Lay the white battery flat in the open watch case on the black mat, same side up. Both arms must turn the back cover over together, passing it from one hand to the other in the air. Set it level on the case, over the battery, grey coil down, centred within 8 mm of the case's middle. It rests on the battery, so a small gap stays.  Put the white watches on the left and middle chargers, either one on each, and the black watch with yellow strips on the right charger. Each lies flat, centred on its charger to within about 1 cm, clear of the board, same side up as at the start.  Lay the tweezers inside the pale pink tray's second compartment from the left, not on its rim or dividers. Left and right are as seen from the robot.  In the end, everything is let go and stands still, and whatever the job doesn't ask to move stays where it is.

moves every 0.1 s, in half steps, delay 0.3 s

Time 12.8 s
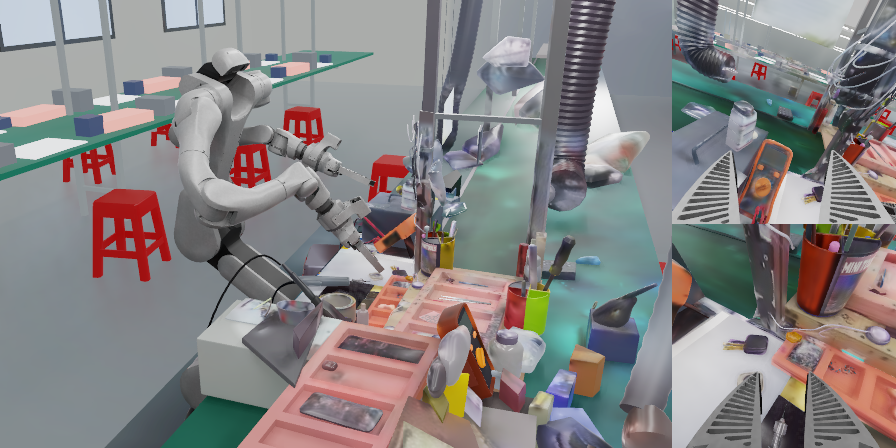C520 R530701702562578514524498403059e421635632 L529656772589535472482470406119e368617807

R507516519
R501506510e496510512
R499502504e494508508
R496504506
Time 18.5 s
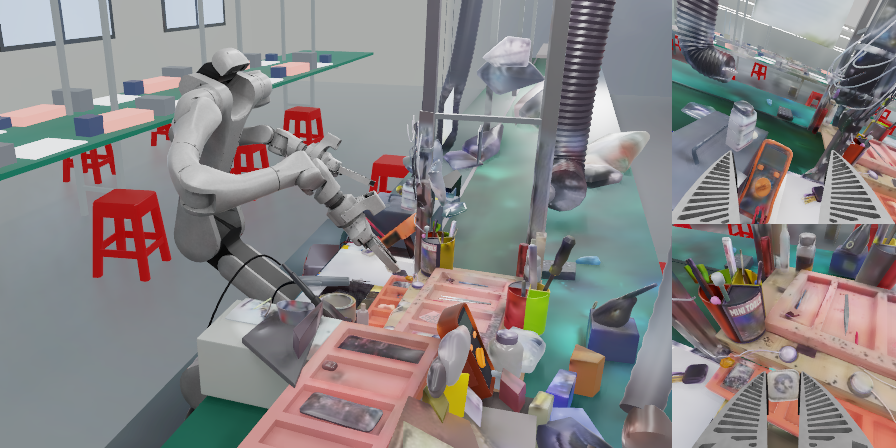C520 R540685666564576504506500400040e416625622 L529656772589535472482470406119e368617807

R499502496
R499502496
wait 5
R515506501
R530512502
R548516504
R555516506
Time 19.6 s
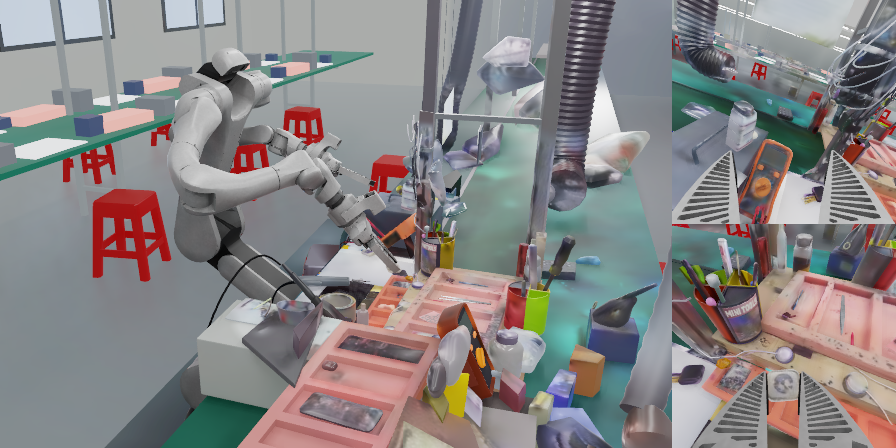C520 R541685665564577503505499400040e417625622 L529656772589535472482470406119e368617807

R543510508
R534508507
R532512506
R527512505
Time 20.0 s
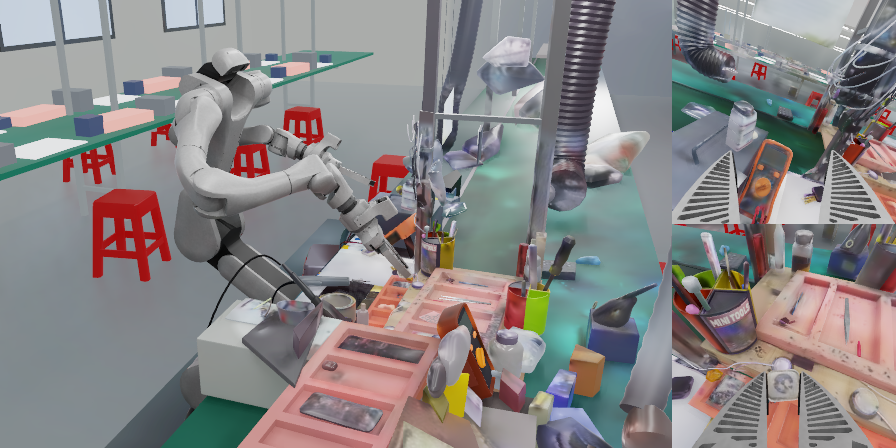C520 R549688664564577503505499400040e424627626 L529656772589535472482470406119e368617807

R523508505
R518506504
R510502505
R504506505
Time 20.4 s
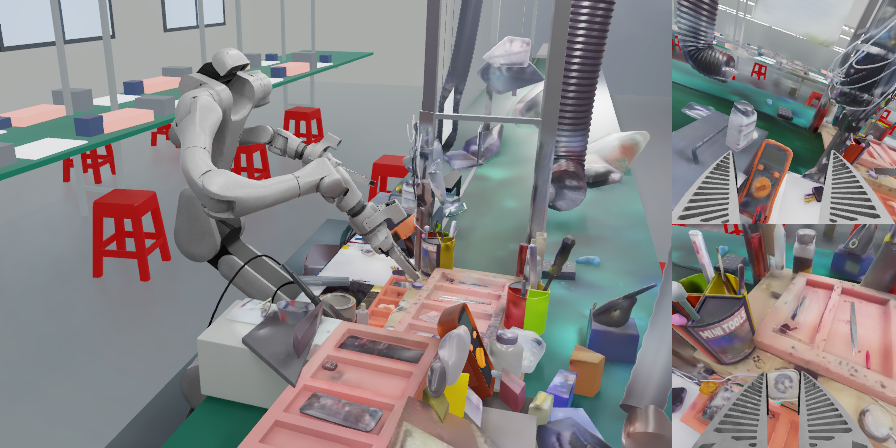C520 R555691665564577503505499400040e428629628 L529656772589535472482470406119e368617807

R503510501
R503512501
R503512503
R502512506
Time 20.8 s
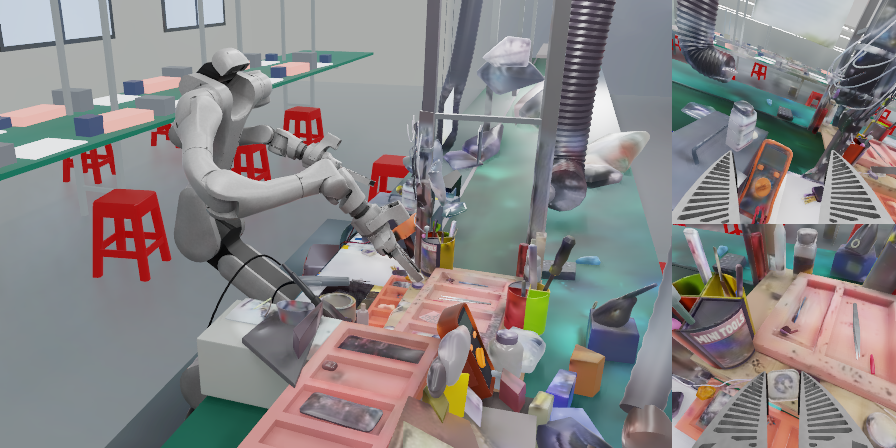C520 R557692665564577503505499400040e429629629 L529656772589535472482470406119e368617807

R501512504
R499508504
R499506504
R499504504502500499514
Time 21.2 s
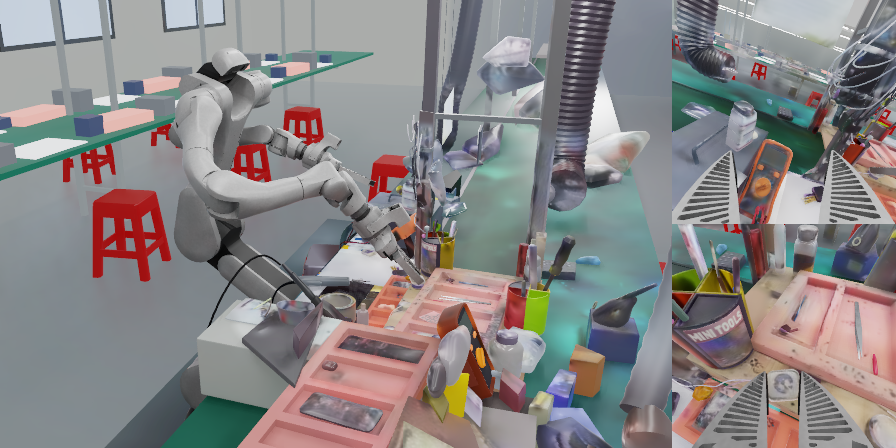C520 R557694665564577503506499400040e430630630 L529656772589535472482470406119e368617807

R499504503502500499513
R498502501500500500509
R501502502
hold
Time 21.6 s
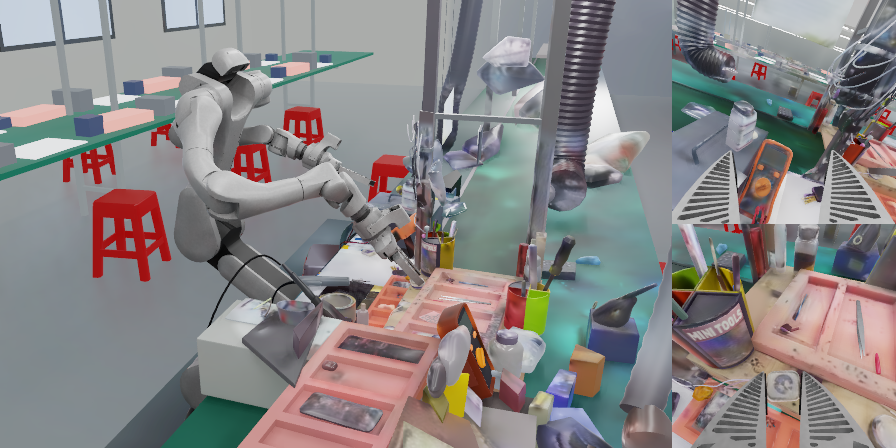C520 R557694665564577503506500400047e429630630 L529656772589535472482470406119e368617807

hold
hold
hold
hold
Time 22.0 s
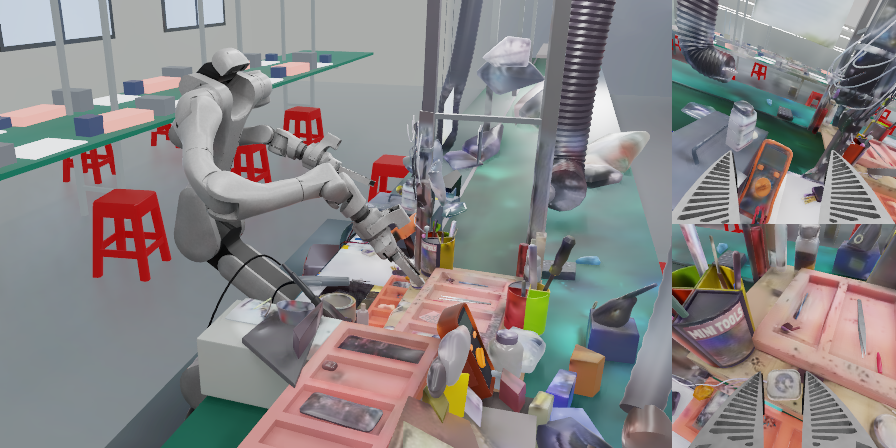C520 R557695666564577503506500400051e429630630 L529656772589535472482470406119e368617807

hold
R493484498 L503494509500500500484
R485468499 L507490521500500500484
R470460528500494500500 L511480530500500500461e509504533
R455460554499488503500 L513474538500500500469e513506542
R447478589498480505500 L512480528500502500472
R448494612496474506500 L509484520499502498488
R450506628498470505500 L505490507499502498494e507490538
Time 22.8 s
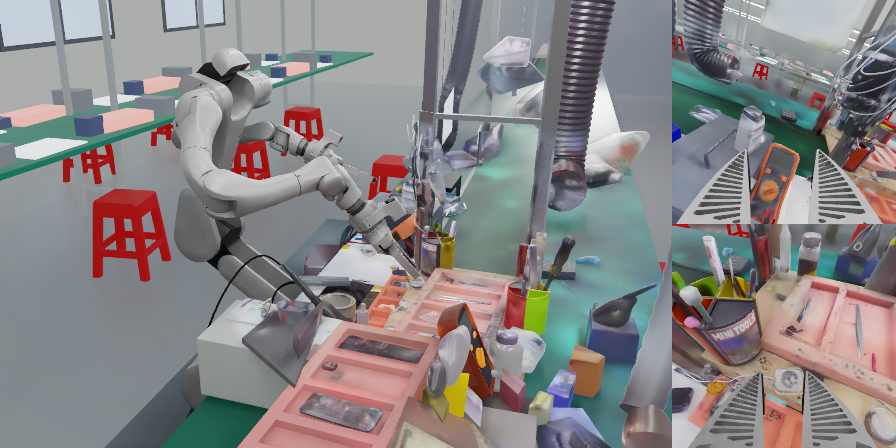C520 R553689669564577505508500400051e428629629 L530654778589535473483470406076e369618809

R454508629498470505500 Le505480549
R456512626498470505506
R457512630498470505506
R458516627498472505505 Le506480540
